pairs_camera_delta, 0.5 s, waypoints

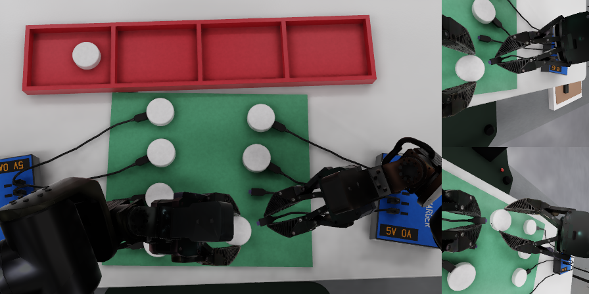R 85 118 784, -71 35 60, -29 -93 20, 12. L 23 137 780, 62 18 77, -1 98 -22, 48. Camera 842, 1 -21 -98

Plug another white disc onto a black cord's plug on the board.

R: position x=+0 y=-4 z=+1 rotation rx=-0.1 ry=-1.4 rz=-5.9 grip=-11 | L: position x=+2 y=+2 z=-2 rotation rx=+0.3 ry=+3.0 rz=+15.1 grip=-15
